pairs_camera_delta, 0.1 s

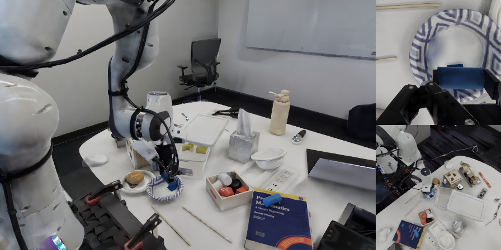R -84 203 889, 3 90 44, -61 -33 72, 60. Camera 649, -2 -90 -44

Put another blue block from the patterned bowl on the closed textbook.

position x=+63 y=-14 z=-45 rotation rx=-0.2 ry=-1.1 rz=+0.3 grip=-40
